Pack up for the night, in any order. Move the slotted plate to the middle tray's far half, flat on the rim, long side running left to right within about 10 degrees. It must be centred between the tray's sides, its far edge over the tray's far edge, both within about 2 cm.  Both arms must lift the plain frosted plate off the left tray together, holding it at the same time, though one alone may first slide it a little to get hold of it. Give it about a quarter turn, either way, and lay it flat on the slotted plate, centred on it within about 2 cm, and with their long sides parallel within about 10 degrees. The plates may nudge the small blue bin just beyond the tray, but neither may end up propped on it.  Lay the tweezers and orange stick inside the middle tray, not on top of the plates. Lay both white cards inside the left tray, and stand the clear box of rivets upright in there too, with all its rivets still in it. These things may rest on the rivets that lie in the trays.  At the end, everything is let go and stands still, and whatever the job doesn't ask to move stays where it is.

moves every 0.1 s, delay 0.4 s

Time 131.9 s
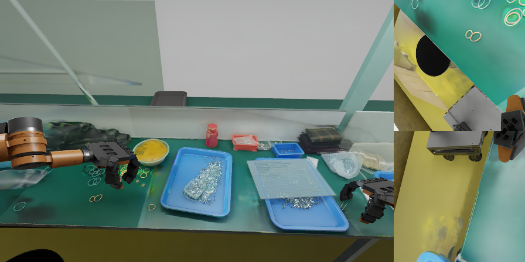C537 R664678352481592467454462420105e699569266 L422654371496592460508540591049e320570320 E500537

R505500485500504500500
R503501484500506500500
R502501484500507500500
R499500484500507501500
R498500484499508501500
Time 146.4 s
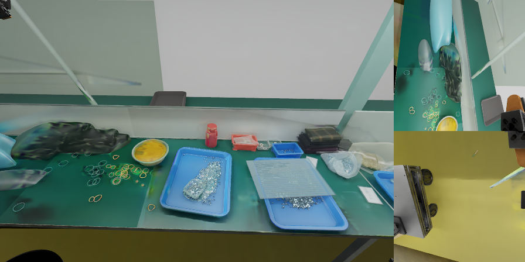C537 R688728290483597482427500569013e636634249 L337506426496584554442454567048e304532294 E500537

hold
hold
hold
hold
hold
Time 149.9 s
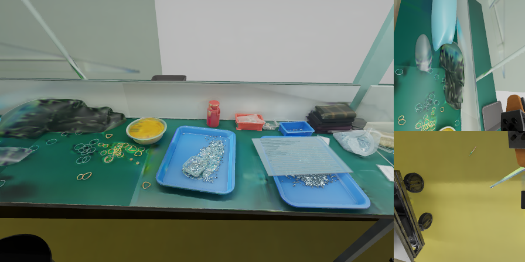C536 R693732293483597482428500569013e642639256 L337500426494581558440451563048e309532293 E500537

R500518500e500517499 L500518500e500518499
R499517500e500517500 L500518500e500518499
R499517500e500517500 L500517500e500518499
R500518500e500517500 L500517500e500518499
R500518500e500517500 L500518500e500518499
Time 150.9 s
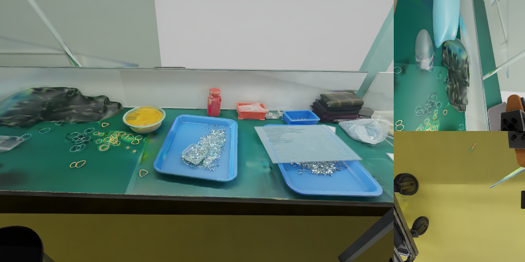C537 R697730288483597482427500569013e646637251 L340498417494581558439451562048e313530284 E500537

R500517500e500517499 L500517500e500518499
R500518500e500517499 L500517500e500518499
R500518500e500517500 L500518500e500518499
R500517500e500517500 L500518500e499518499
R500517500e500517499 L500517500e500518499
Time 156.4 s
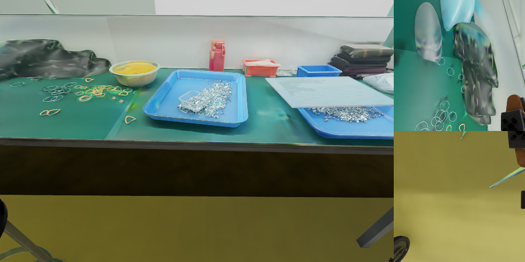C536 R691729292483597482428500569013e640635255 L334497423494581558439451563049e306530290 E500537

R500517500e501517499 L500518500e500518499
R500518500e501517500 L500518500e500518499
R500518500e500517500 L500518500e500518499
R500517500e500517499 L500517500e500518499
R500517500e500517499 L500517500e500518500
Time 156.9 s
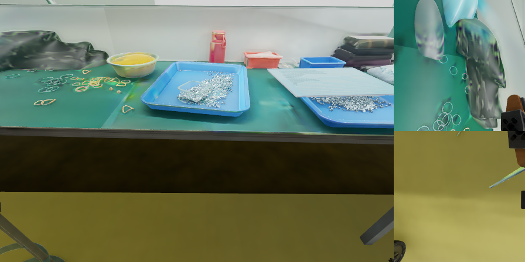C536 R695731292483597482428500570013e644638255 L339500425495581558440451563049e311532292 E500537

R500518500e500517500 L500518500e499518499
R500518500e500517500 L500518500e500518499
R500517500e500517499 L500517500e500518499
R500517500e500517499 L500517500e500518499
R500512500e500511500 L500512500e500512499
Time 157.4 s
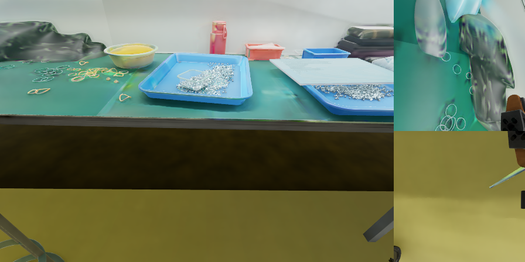C536 R696736292483597482428500569013e644642255 L339504424494581558439451563049e311536291 E500537

R500506500e500505500 L500506500e500506499
R500503500e500503499 L501502500e500503499
R500503500e501504498 L501502500e500503499
R500502500e501504498 L500503500e500504499
R500502500e502505497 L500503499e500504499
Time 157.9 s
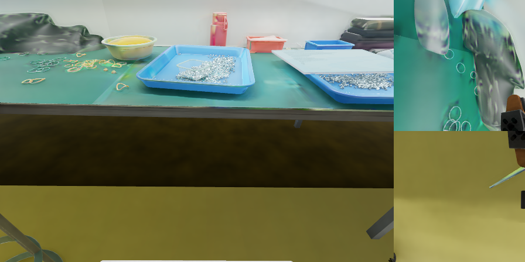C537 R693731292483597482428500569013e641637255 L336499424494581558439451563049e308531291 E500537

R500503500e502506497 L500503499e501504499
R501504500e501505499 L500505501e500504499
R500503500e500503499 L500502500e500503500
R500503500e501504499 L500503500e500504499
R500503500e501505498 L500502500e500503499
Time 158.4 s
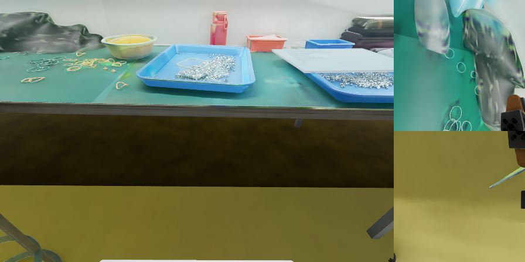C537 R693731292483597482428500569013e641637256 L336500424494581558439451563049e308532291 E500537

R500503501e502506497 L500503500e501503499
R500503500e502507496 L500503500e501504499
R501504500e501504498 L500505500e500505500
R500503500e500503499 L501502500e500503499
R500503500e500503499 L500502500e500503499
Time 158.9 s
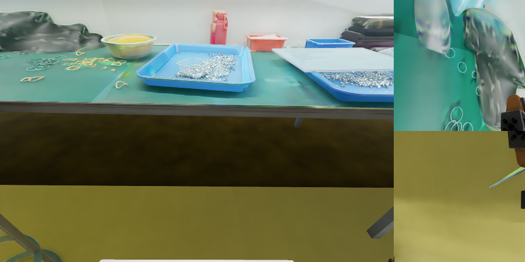C537 R693732292483597482428500569012e641637256 L336500424495581558439451563048e308532291 E500537

R499503500e501504498 L500503500e500504499
R500503500e502505498 L500503500e500504499
R500503500e502506497 L500503500e501503499
R500503500e501503498 L500504500e500503499
Re501501499 Le500501499
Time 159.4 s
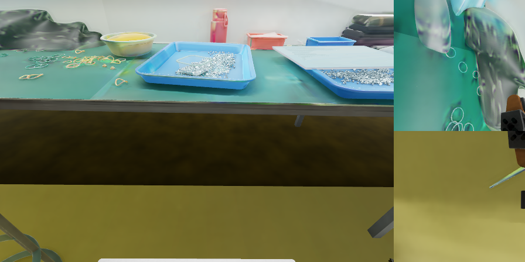C537 R692730290483597483429500570013e640636254 L337498426495581558440451563048e307530294 E500537

Re501501499 Le500501499
Re500501498 Le500501500
Re500501498 Le500501500
hold
hold
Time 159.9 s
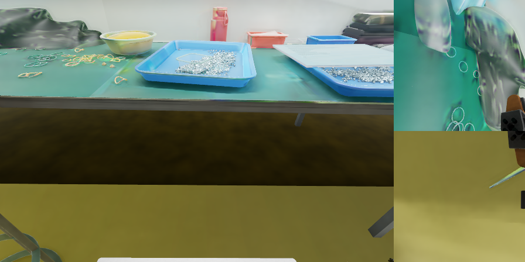C536 R693725291483597483428500570012e641631255 L337494425495581558440451563048e308526292 E500537

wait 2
B500500505
B500500511
B500500516
B500500518
B500500522
B500500523
B500500524
B500500524
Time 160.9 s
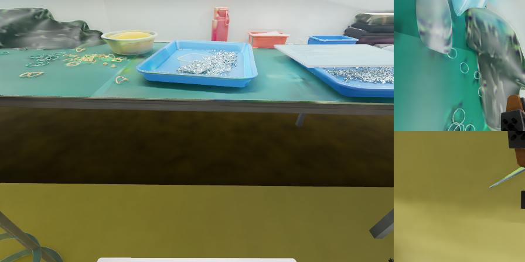C536 R693725292483597483428500570012e641631255 L337494425494581558440451563048e308526292 E500537

B500500525
B500500525
B500500525
B500500525
B500500525
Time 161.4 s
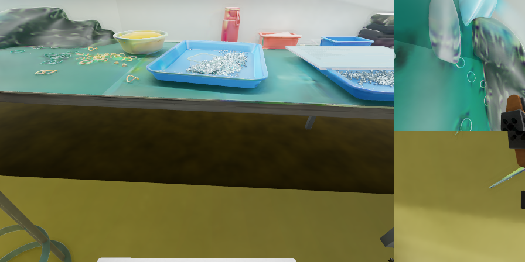C536 R693725292483597483428500569012e641631256 L336494424494581558440451563049e308526292 E500537

B500500524
B500500524
B500500524
B500500524
B500500525
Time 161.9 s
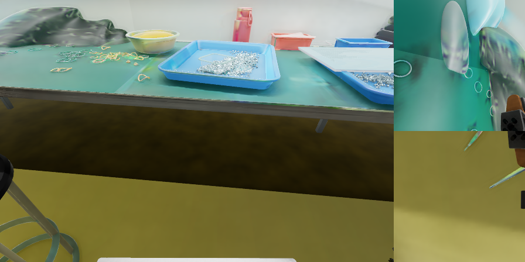C536 R693725292483597483428500569012e641631255 L336494424494581558440451563049e308526292 E500537

B500500525
B500500525
B500500519
B500500514
B500500509
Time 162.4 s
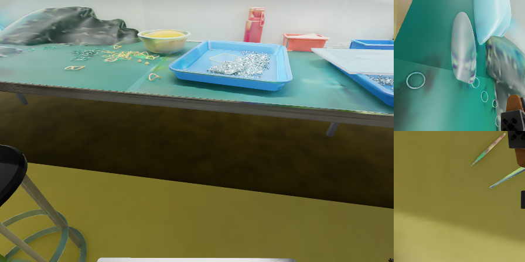C536 R691728291483597482428500569012e639634255 L334497423494581558439451563049e306529290 E500537

B500500505
hold
hold
hold
hold
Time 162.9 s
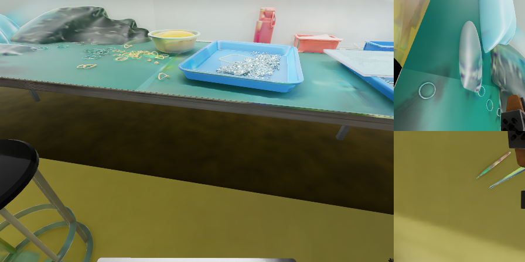C536 R691728291483597483428500569012e639634254 L335497423494581558440451563049e306529291 E500537

R501504505
R502508511
R503510515
R504511516500499500500
R503512512
R501512508
R500511504
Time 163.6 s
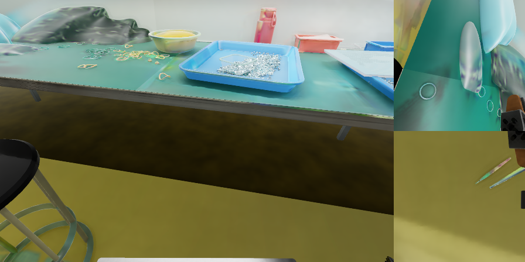C536 R692731294483597482428500570013e639635258 L335497424495581558440451563049e306529291 E500537

R500510501
R501506500
hold
hold
hold
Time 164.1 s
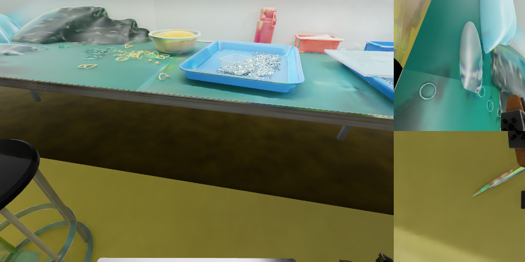C536 R692737298483597482428500569013e636636268 L335497423495581558440451563049e306529291 E500537

R500500500500500500505
R500500500500500500505
hold
hold
hold
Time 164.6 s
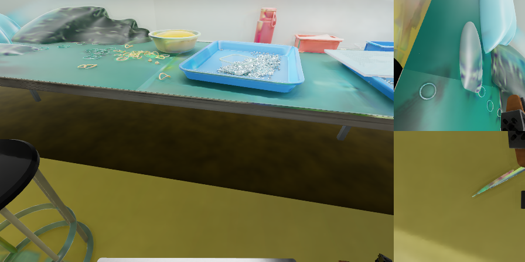C536 R693738298483597482427500569015e636636270 L335497423495581558440451563049e306529291 E500537

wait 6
R503501503500499501500
R505502507
R507502509499499501500
R508502510498498501500
R507503507
R504504504
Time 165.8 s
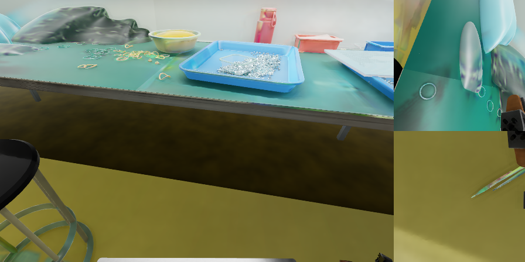C536 R694738299483597482427499568017e637635271 L335497424495581558440451563049e306529291 E500537

R501502502
hold
hold
hold
R500502500499500501500
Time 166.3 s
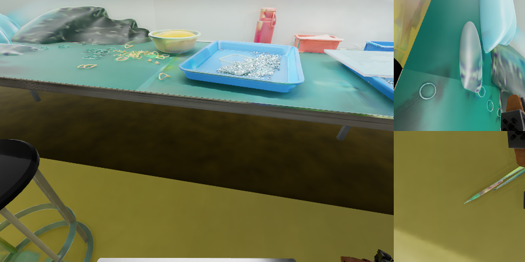C536 R696739303482596480426500567017e637635276 L335497423494581558440451563049e306529291 E500537

R500503500
R501503500
R500503500
R500502500
R500502500
hold
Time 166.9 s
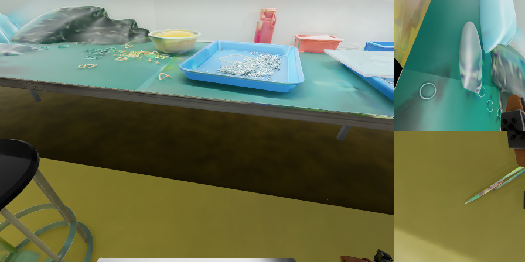C536 R696740302481596480426500567017e637635277 L335497423495581558440451563049e306529291 E500537

hold
hold
hold
hold
hold
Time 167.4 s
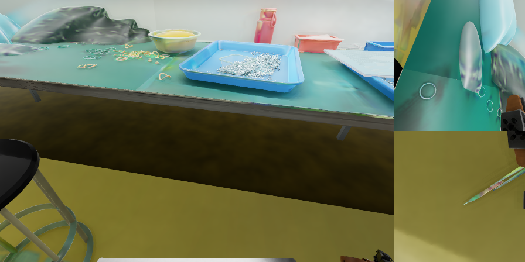C536 R696741303481596479426500567017e636635278 L335497423495581558440451563049e306529291 E500537

R500502500
R499502500
R499502500
R499503500
R500502500
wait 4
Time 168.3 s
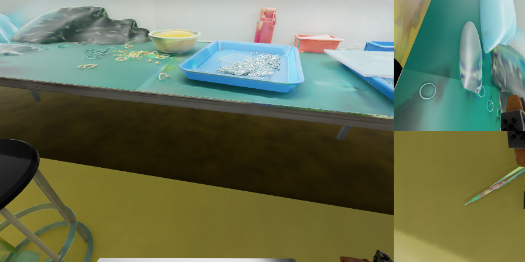C536 R696741302481596479426500567017e636635279 L335497423495581558440451563049e306529291 E500537

hold
R500500499
R501500498
R500501499
R500502500
R500502500
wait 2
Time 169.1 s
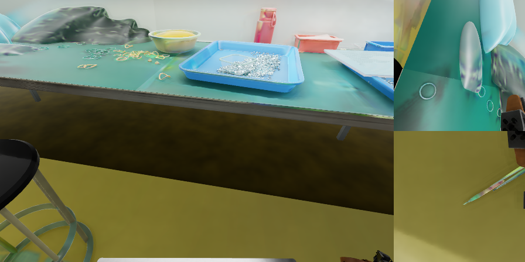C536 R697741302481596479426500567017e636635279 L335497424495581558440451563049e306529291 E500537

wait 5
R500500499502500498500
R500499499503500497500
R499499499503500497500
R499499499504500497500
R499500499503500498500
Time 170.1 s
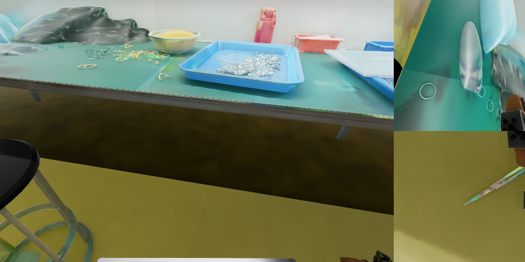C536 R697742302482596480426500567017e635634280 L335497423495581558440451563049e306529291 E500537

R499500500502500498500
R499501500
hold
hold
hold
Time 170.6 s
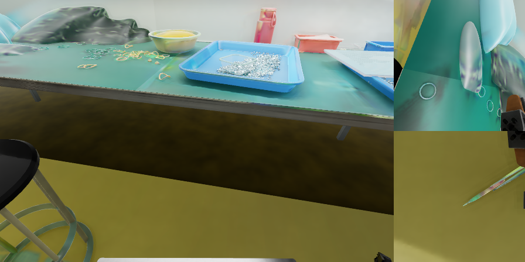C536 R696741302486598485426500567017e634635279 L335497424495581558440451563049e306529291 E500537

hold
hold
hold
hold
hold
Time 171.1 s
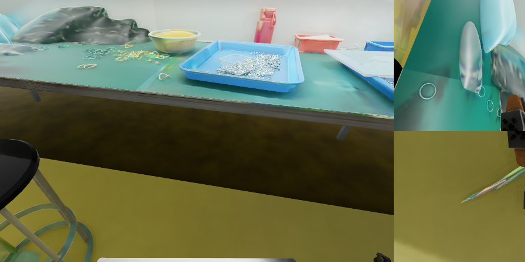C536 R696741302487598486426500567017e633635280 L335497423495581558440451563049e306529291 E500537

R500499500
R500498500
R500498499501501500500
R500498499502502501500
R500500499503503501500
R500500499503504501500
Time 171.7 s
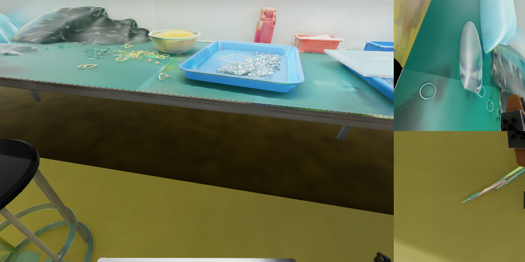C536 R696741302487598486426500567017e633635279 L335497424495581558440451563049e306529291 E500537

R499500499502503501500
hold
hold
hold
hold
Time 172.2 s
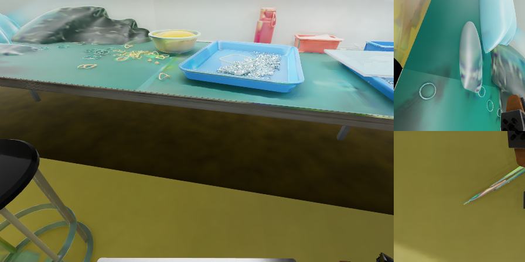C536 R696741301485598491430495571017e635635276 L335497423495581558440451563049e306529291 E500537

hold
hold
hold
R500501499500501501500
R500502499
R500502500
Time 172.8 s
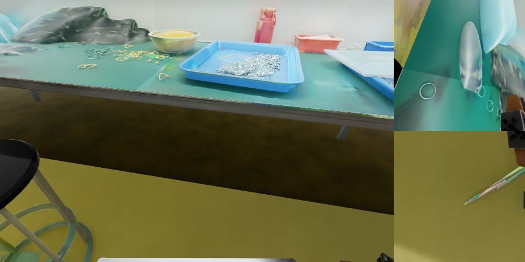C536 R696740301485598491430495571017e635635275 L335497423495581558440451563049e306529291 E500537

R500502500
R500503500
R500503500
hold
hold
hold
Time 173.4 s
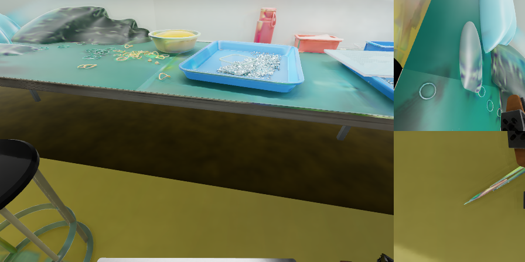C536 R696741301484598491430495571017e635635276 L335497423495581558440451563049e306529291 E500537

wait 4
R501500499
R501501499
R500502500
hold
hold
hold
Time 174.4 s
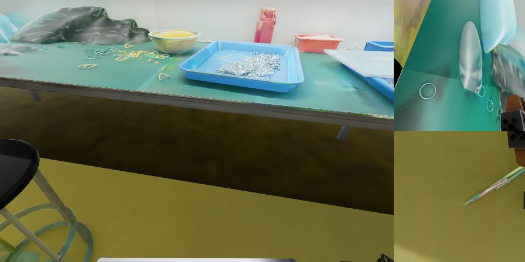C536 R696742301484598491430495572017e635635277 L335497424495581558440451563049e306529291 E500537

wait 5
R500502500
hold
R500501500
hold
R500502500
R500502500
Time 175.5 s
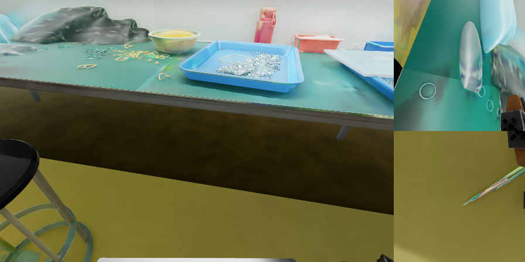C536 R696742301484598491430495572017e634635278 L335497423495581558440451563049e306529291 E500537

hold
hold
hold
hold
hold
hold
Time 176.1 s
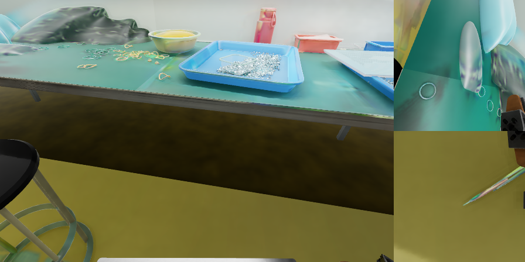C536 R696743301484598491430495572017e634635279 L335497423495581558440451563049e306529291 E500537

R500501500501500500495
R500502500501500500495
hold
hold
hold
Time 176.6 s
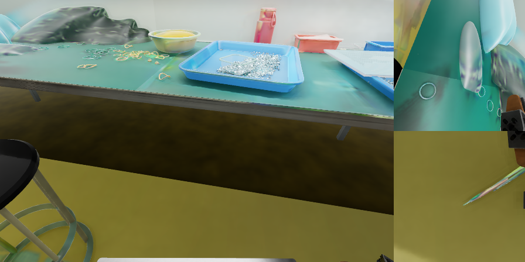C536 R696743301484598492430494572013e634635279 L335497423495581558440451563049e306529291 E500537

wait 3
R500499500
R500497500
R500495499502500499500
R499494500504500498500
R499496499506501497506
R499497499507501497506
